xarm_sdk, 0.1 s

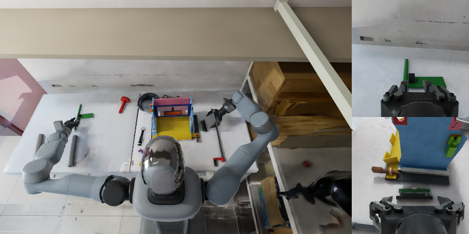R 539 -262 54, -9 59 -80, 99 15 0, 102. L 576 700 57, 87 8 -49, 10 -99 2, 36. Camera -174 -43 1177, 56 1 -83, 1 -100 -1
right.set_servo_cartesian([539.4, -261.7, 54.4, -179.9, -36.9, 98.5])
right.set_gripper_position(839)
left.set_servo_cartesian([576.4, 700.5, 57.4, 177.3, -60.7, 8.1])
left.set_gripper_position(293)

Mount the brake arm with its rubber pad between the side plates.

right.set_servo_cartesian([539.5, -261.5, 54.5, -180.1, -36.9, 98.7])
right.set_gripper_position(850)
left.set_servo_cartesian([576.4, 707.7, 57.7, 176.6, -60.1, 8.9])
left.set_gripper_position(296)
